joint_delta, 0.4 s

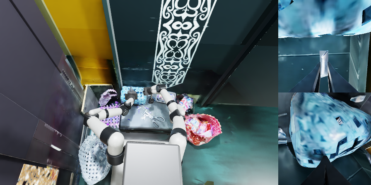R joints -47 6 -38 -53 -119 -53 9, 576 28 113, 26 58 -77, -41 79 45, 0. L joints -57 41 -88 -96 -104 25 -53, 562 134 163, 94 10 -33, -10 99 1, 12. Camera -149 21 1340, 51 3 -86, 6 -100 0

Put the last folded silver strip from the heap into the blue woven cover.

L548471499547465537508496
